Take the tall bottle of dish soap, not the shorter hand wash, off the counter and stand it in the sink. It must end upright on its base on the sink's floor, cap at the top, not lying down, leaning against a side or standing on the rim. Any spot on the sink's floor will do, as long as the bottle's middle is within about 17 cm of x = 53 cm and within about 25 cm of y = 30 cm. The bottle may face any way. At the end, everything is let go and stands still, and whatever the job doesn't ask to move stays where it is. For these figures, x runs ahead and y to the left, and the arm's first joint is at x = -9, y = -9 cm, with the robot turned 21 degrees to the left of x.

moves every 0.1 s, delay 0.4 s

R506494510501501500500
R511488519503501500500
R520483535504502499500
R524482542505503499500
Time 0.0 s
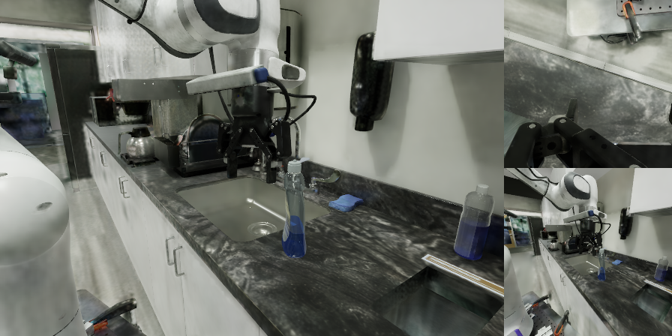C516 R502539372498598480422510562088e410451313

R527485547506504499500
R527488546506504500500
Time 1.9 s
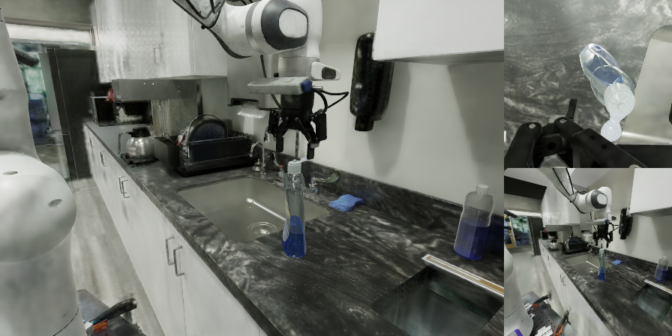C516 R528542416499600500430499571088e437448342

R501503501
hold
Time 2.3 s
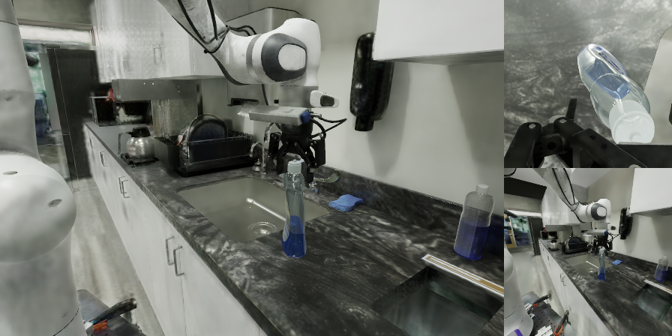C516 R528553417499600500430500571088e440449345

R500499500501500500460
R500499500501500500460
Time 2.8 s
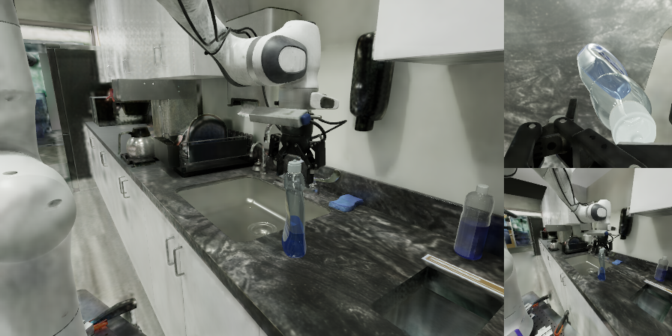C516 R529553417499600500430499571086e440449346

R500500500500500500460
R500500500500500500460
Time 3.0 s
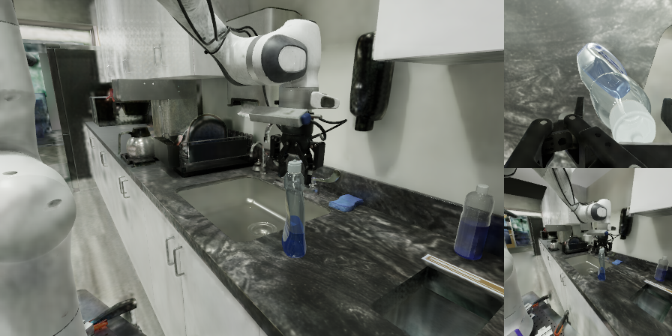C516 R529553417499600501430499571071e440449345

R500501500500500500460
R500501500500500500460
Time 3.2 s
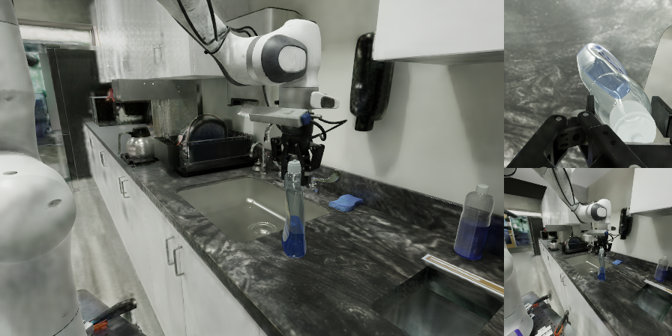C516 R529553417499600501430499571053e440449345

R500501500500500500460
R499494501
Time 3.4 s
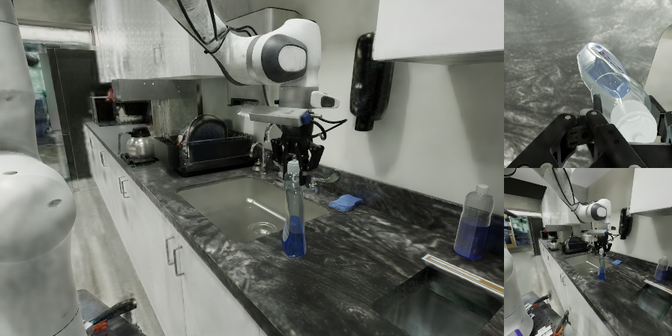C516 R529553417499600501430499571045e440449345

R499487502
R493476513
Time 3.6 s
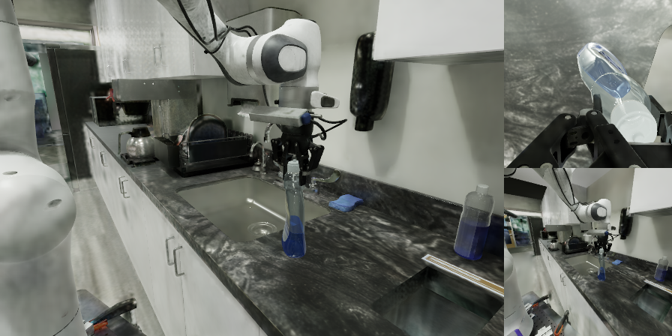C516 R529553417499600501430499571045e440449345

R488468524
R479473539
R476482547
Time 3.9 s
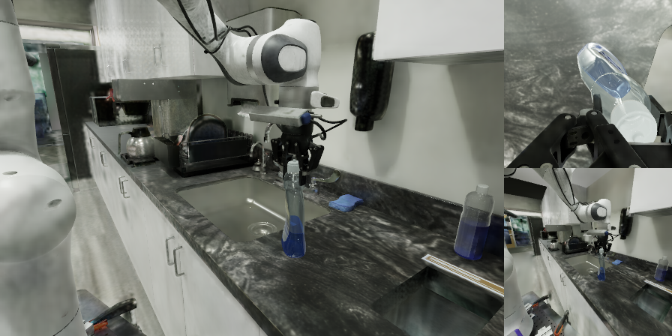C516 R529553417499600501430499571045e440449345

R474492552
R474496553
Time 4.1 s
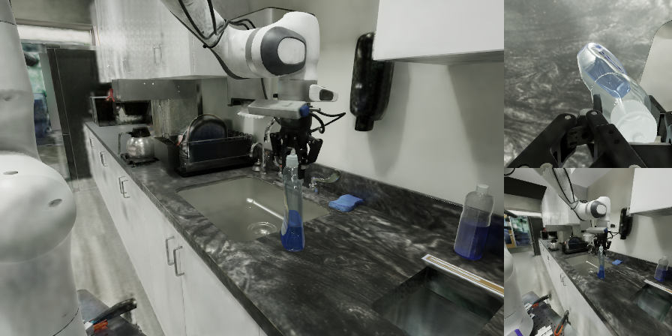C516 R527548420499600501430499571045e439448345

R475503551
R476509550
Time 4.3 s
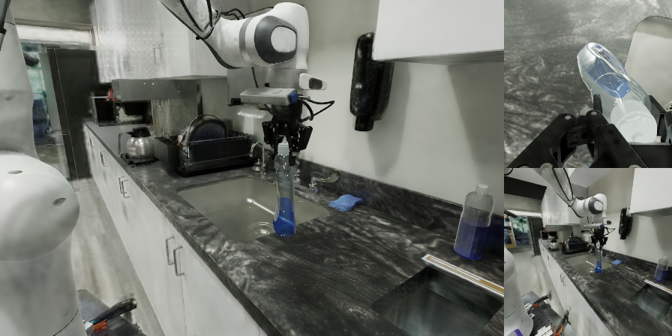C516 R522543429499600501430499571045e438449346

R479524544
R483535538
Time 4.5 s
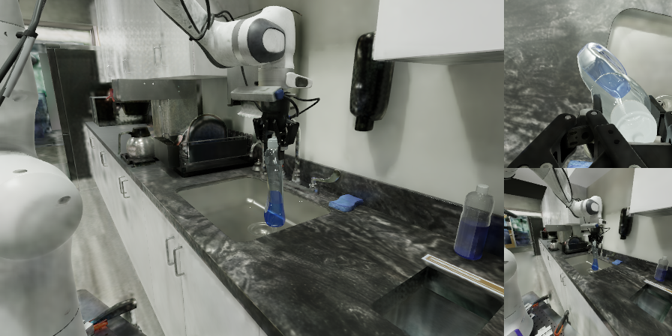C516 R516543440500600501429499571045e439450351

R490546525
R494550517
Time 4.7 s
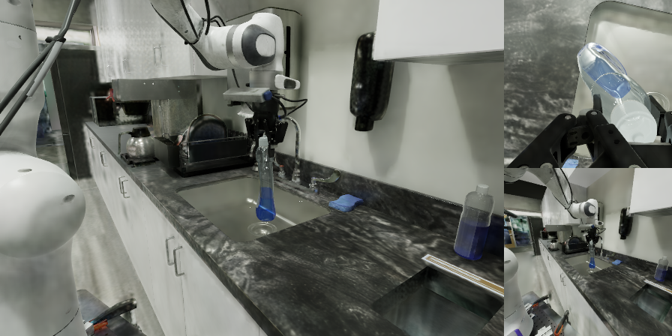C516 R510544450499600501429499571045e441451356

R498548508
R499544506
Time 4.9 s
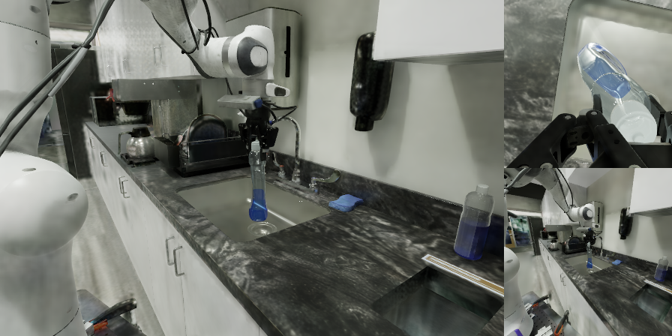C516 R505551459499600500430499571045e442453361

R500533504
R500526504
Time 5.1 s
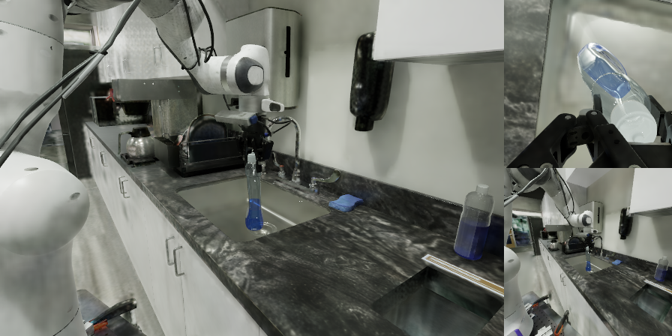C516 R504559463499600500430499571045e444455366

R500515503
R500509503
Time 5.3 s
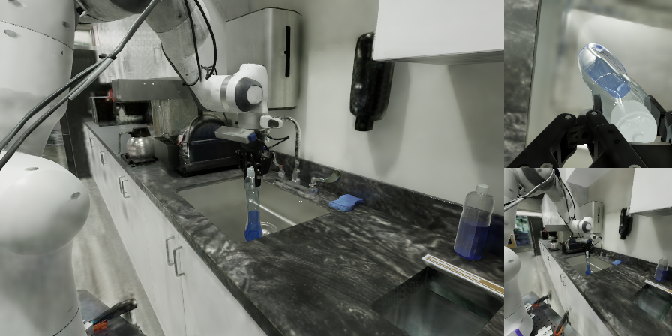C516 R503573465499600500430499571045e447459371

R500501502
R501497502
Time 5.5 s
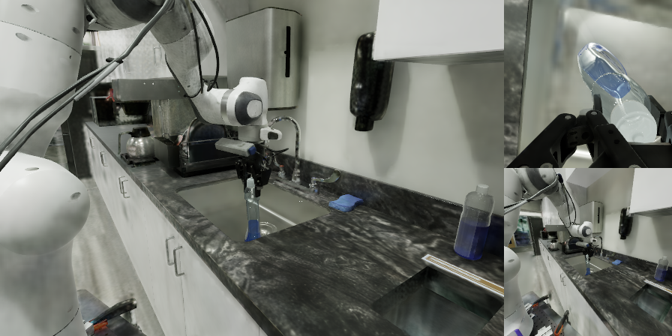C516 R503581465499600500430499571045e448461374

R501496502
R501496502
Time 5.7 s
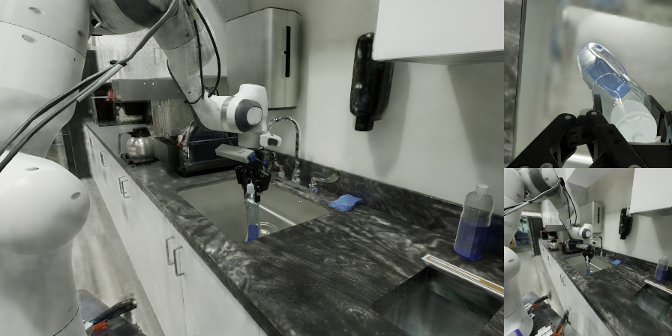C516 R503585465499600500430499571045e449462375

R500496502
R500496502
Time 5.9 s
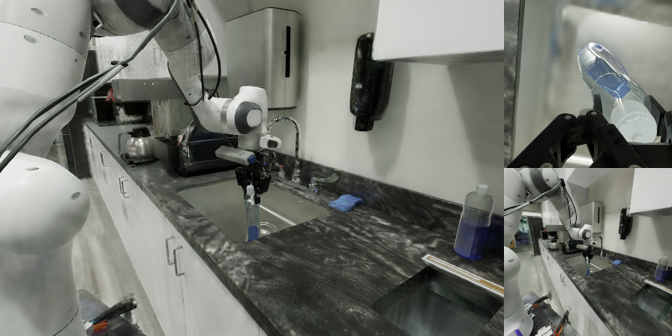C516 R503586465499600500430499571045e449462375

R500497501
hold
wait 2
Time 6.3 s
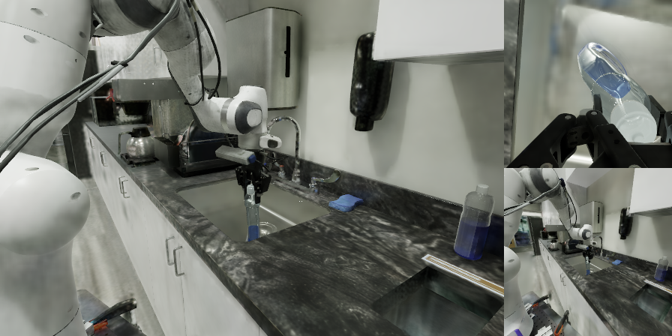C516 R503585466499600501430499571045e449462375

hold
R500502500
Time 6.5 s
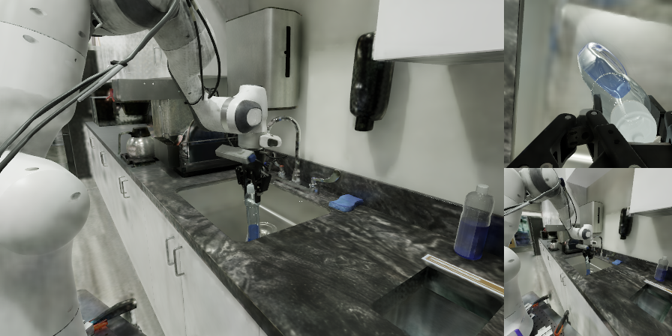C516 R503585466500600501430499571045e449462375

R500506500
R500506500
R501507501
R501506500
R500506500
R500507500
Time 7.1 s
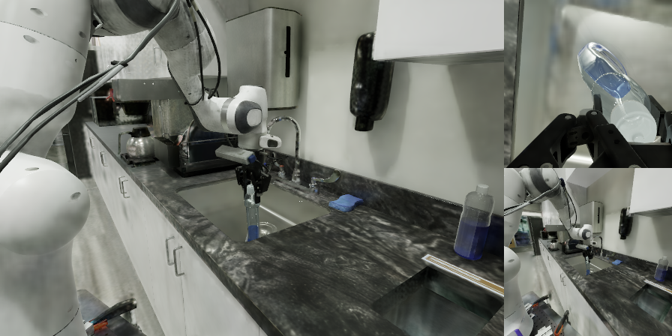C516 R503586466499600501430499571045e449462375

R501507501
R501506501
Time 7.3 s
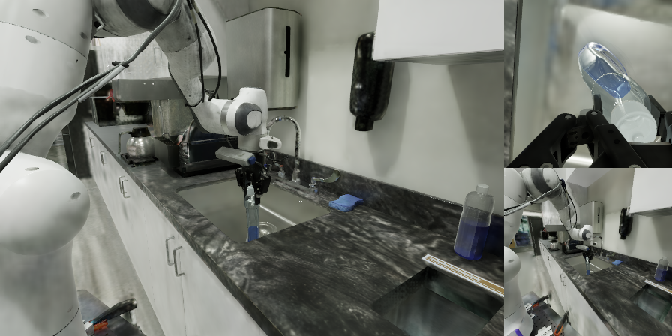C516 R503587466499600501430499571045e450463376

R501506501
R500508500
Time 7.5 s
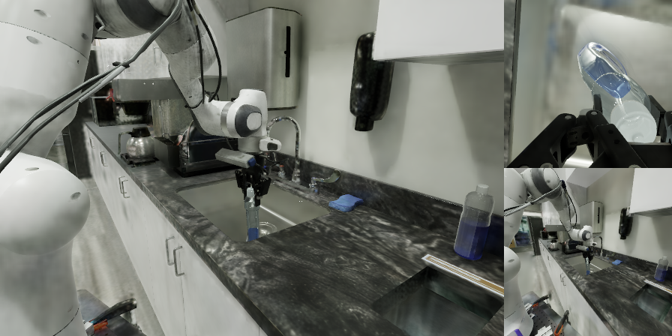C516 R503588465499600501430499571045e450463376

R500508500
R500500500
